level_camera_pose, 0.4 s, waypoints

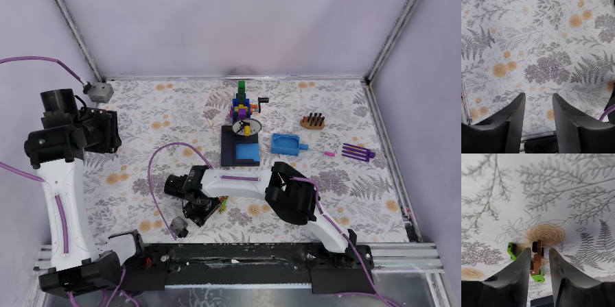R -67 934 352, -1 100 -1, -77 0 64, 22. L -309 647 429, 12 71 69, 99 -1 -16, 30. Camera 958, 0 86 51, 100 0 0
R483734338499600499423500564022 L423662357512571569599499484030

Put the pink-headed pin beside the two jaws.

R488712341497600501436498577033
